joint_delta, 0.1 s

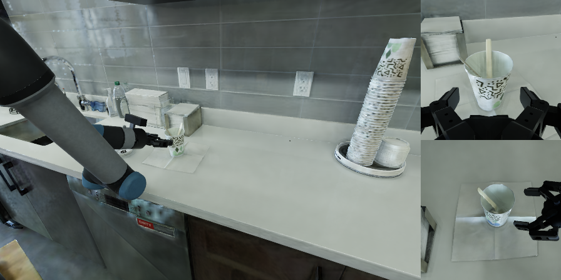R joints -189 -64 132 -222 -96 2, 610 18 104, 87 -23 -43, -26 -97 1, 85. Camera 12 -457 488, 81 36 -47, 39 -92 -3

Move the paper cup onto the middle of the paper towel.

R509428553516492504501
